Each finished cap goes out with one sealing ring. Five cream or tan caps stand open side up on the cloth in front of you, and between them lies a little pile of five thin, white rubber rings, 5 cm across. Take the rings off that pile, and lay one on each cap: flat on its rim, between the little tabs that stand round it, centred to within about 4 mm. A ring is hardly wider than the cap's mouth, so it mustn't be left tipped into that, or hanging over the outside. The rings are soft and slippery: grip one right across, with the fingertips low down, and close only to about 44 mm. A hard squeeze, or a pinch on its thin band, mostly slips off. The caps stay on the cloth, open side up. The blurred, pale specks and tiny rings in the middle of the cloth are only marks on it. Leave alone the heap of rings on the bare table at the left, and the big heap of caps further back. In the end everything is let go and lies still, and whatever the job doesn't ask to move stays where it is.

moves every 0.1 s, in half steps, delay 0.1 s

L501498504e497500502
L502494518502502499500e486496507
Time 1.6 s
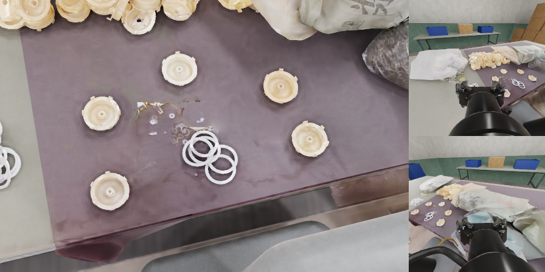C569 R634654353448559562577501563088e671624217 L426654298514558580599497485088e462616162

L506488539503502498500e469492515
L511486557505502497500e453488524
L520484573506504494500e441484534
L531484587506506494500e427482546
L536486598504506492500e418478557
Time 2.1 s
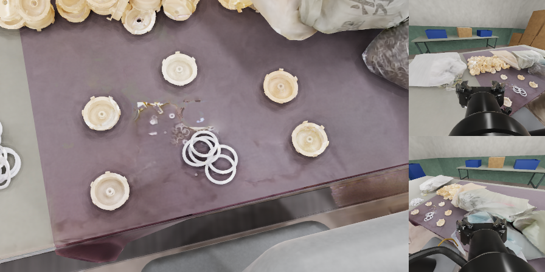C569 R634654353448559562577501563088e671624217 L428650311517554583599495484088e453614167

L548490605501506490500e412474570
L558496610500506488500e409472584
L573506610496508486500e411470597
L585518607490506488500e412468610
L595530600485506488500e418468623
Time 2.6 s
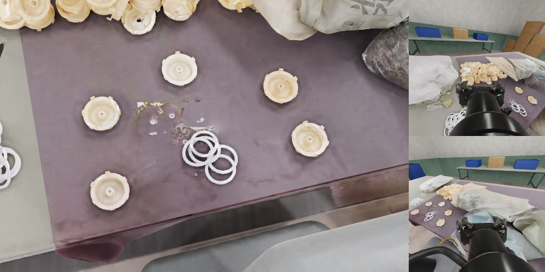C569 R634654353448559562577501563088e671624217 L444649341525552582597483480088e430607190

L610544590481508489500e428466634
L617558576475506490500e439466643
L622572558470506494500e453468651
L631582538466508499500e466472656
L629590518464508504500e480470659
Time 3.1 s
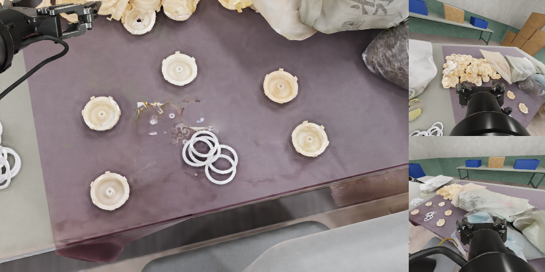C569 R634654353448559562577501563088e671624217 L473664359533567567594471482088e417599225

L626592496462510508500e496472658
L619596474460512512500e510476654
L609594455459514518500e524480649
L596590439461514521500e536484642
L581582430463516524500e544486632
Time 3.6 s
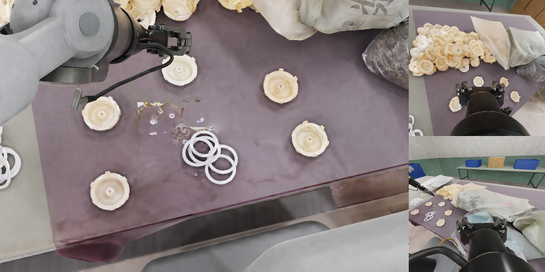C569 R634654353448559562577501563088e671624217 L501686352528589537596477483088e419593263

L566572423466516525500e550490620
L551560421469516525500e553492606
L539550424472516526500e554494594
L527540432478516524500e553496580
L518532440483514521500e547498565
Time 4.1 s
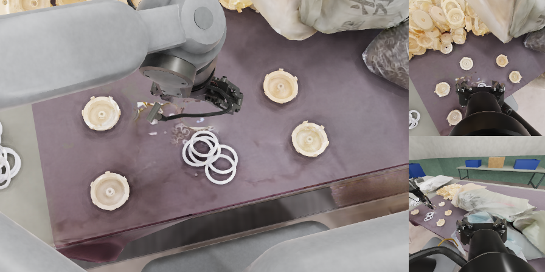C569 R634654353448559562577501563088e671624217 L513701333510599509596493474088e431591288

L512524449485510517500e539498548
L508514461487508513500e531500537
L503508479493506507500e519500521
L500504493e507500507
hold
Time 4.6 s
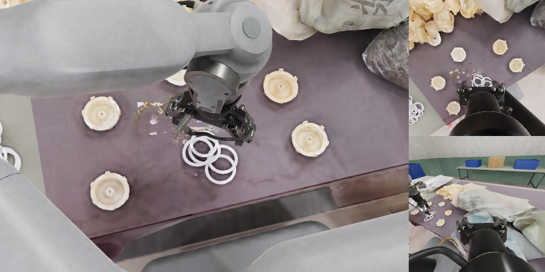C569 R634654353448559562577501563088e671624217 L515704325501600500595500469088e438591297

hold
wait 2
L499508498500500500477
L497512499500500500477
L496516498500500500483
L497512499e510482508
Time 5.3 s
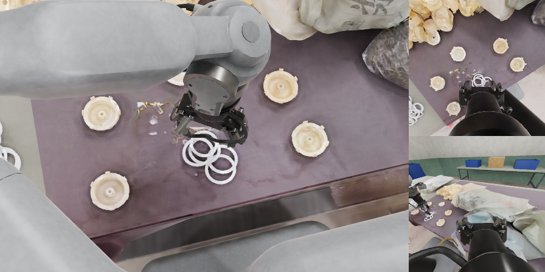C569 R634654353448559562577501563088e671624217 L515705325500600500595500468068e438591297

L498512497e514476510
L494508502
L496510501
L498510501
L499512498e513486508
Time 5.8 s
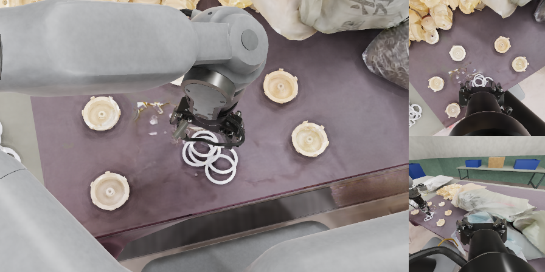C569 R634654353448559562577501563088e671624217 L514708324500600500595500468066e440589298

L499510498e515480512
L495508503
L497508502
L498510501
L499512498e514488510
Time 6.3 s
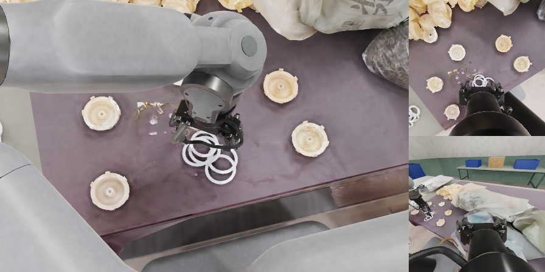C569 R634654353448559562577501563088e671624217 L514710324500600500595500468066e441587300

L500512500e517484511
L498512501
L497510499
L499510498
L499510498e507498507
L497510499e507498507
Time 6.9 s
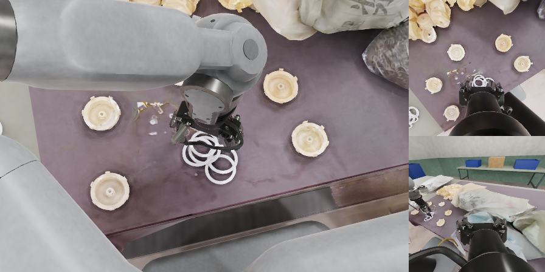C569 R634654353448559562577501563088e671624217 L514711324500600501595500468066e443585301

L497510499
L499510498
L499510498
L497510499
L497510499
L499510498
L499510498
L497510499
L497510499
L499510498
L499500498
L497490499
L497490499
L500494500e506488501
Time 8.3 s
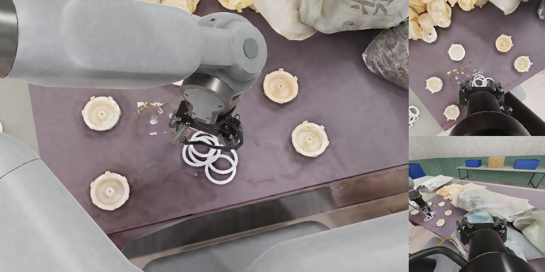C569 R634654353448559562577501563088e671624217 L514710325500600500595500468066e444583301

Le507492503
hold
hold
hold
L501498497500500500477
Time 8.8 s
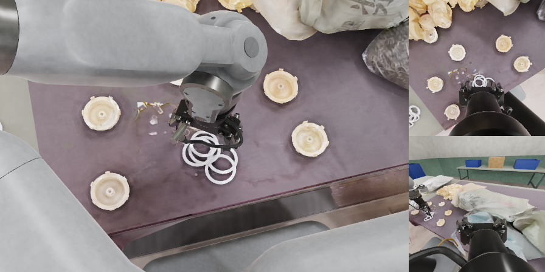C569 R634654353448559562577501563088e671624217 L514710324500600500595500468066e444582301

L500498500500500500477
L500500500500500500483
L500500500500498500495
hold
hold
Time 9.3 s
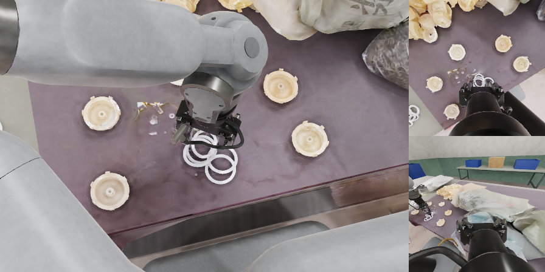C569 R634654353448559562577501563088e671624217 L514710324501600500595500469044e444581301

hold
L498490501
L498480501
L501472502
L503470501e508464495
L501468502e510460493
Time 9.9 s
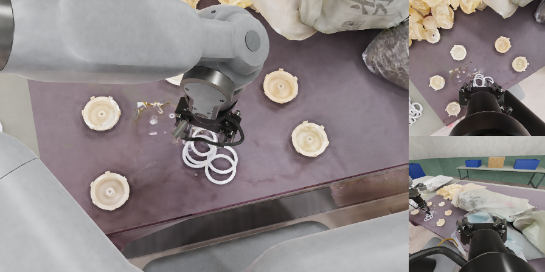C569 R634654353448559562577501563088e671624217 L514705324501600500595500469044e444578300

L500470500
L500484500
L502494499
hold
hold
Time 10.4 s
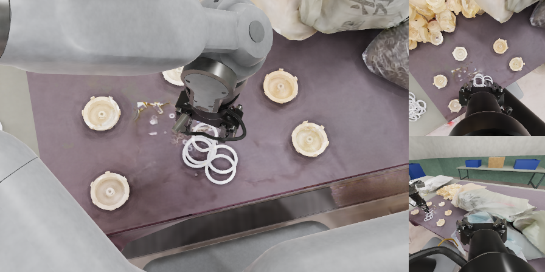C569 R634654353448559562577501563088e671624217 L514702324500600500595500469044e445573298

L497500502e499498498
L487500506503502501500e495494492
L469502511508506502500e489486483
L454502514511508502500e484480472
L441502512511508502500e480476465
L433500511512510504500e477472458
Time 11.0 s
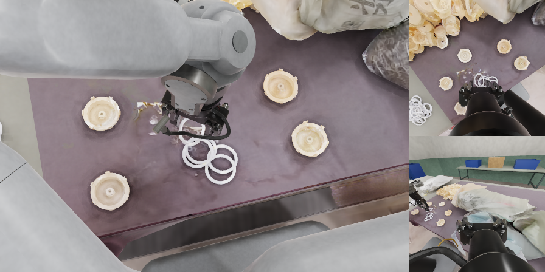C569 R634654353448559562577501563088e671624217 L507702327499600507593503465044e443570294

L427498502512512504500e475470452
L427498495509514503500e473470444
L429498487508516502500e472472439
L432498477508518502500e472474435
L438498464506520501500e472476432
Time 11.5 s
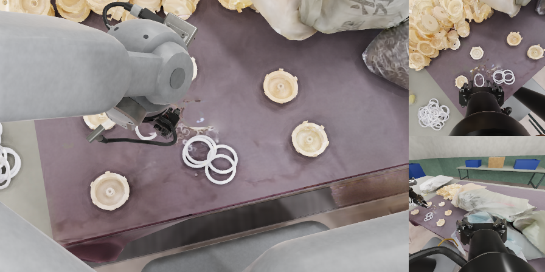C569 R634654353448559562577501563088e671624217 L490701328499598518587510453044e436564282

L448498453502520499500e474480431
L456500445499520498500e475484430
L466502441499520498500e478490433
L478504438498520497500e481494438
L487506437497518495500e481498443
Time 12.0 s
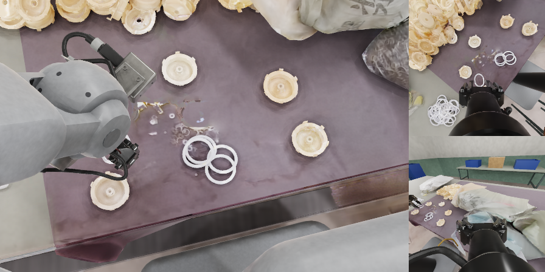C569 R634654353448559562577501563088e671624217 L478701315504598519575510435044e430560264

L493506442495516496500e483502449
L498506446495514496500e486504457
L502504456498512497500e491502465
L504502466498508497500e494502473
L503502479496506498500e495502484
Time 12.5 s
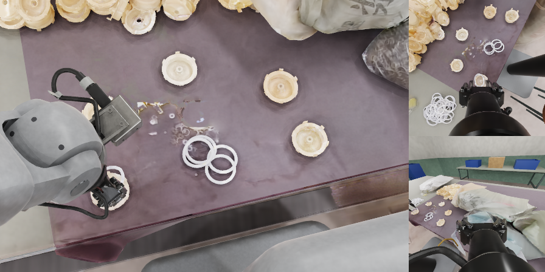C569 R634654353448559562577501563088e671624217 L477703305508598516567507426044e427560254

L501502490e498502494
hold
hold
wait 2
L498504501
L498508501
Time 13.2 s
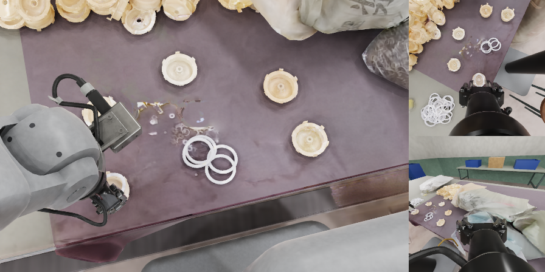C569 R634654353448559562577501563088e671624217 L477703303509598515566505425044e427560253

L499510503e523474538
L499508503e532466548
L492508498
L496510498
L498510501e518488531
